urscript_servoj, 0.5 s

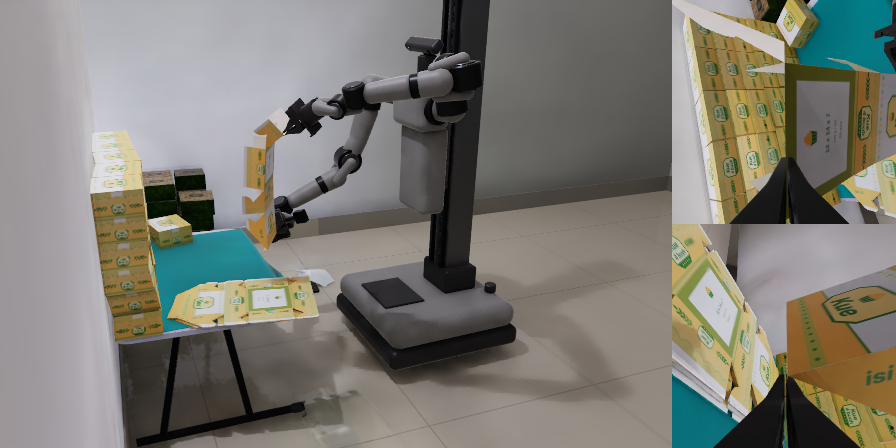R joints -10 1 8 -55 -99 -72 19, 545 -30 125, 45 89 -2, 33 -15 93, 1. L joints -82 67 -73 -114 10 -8 -27, 521 68 470, 51 -64 -57, -55 27 -79, 1. Torso joints 286. Base. Camera 1040 1728 824, -35 -87 -34, -93 38 0
servoj([-0.1706, 0.0221, 0.1325, -0.9517, -1.7267, -1.2564, 0.3260]) # right
rq_move(252) # right
servoj([-1.4348, 1.1725, -1.2710, -1.9823, 0.1681, -0.1362, -0.4636]) # left
rq_move(253) # left
set_torso([0.286])
set_base([0.000, 0.000, 0.0000])

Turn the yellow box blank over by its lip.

servoj([-0.0714, 0.0513, 0.0920, -1.2020, -1.7551, -1.2028, 0.3375]) # right
rq_move(255) # right
servoj([-1.4574, 1.1787, -1.2451, -1.9712, 0.2037, -0.1523, -0.5141]) # left
rq_move(255) # left
set_torso([0.266])
set_base([0.000, 0.000, 0.0002])
